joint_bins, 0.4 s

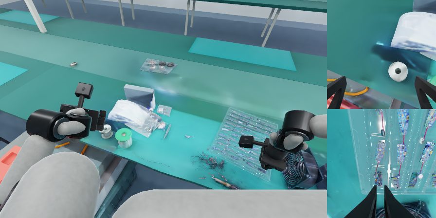R joints -55 69 -86 -111 32 53 -20, 328 -309 36, -4 -8 -100, 85 -52 0, 10. L joints 26 46 32 -149 55 69 19, 454 330 166, 73 14 -66, -2 -97 -23, 89. Torso joints 627. Base. Camera 64 63 599, 70 0 -71, 0 -100 0

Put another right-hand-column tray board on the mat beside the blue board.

116 122 128 136 121 141 111 11 128 128 128 128 128 128 128 252 128 128 128 128
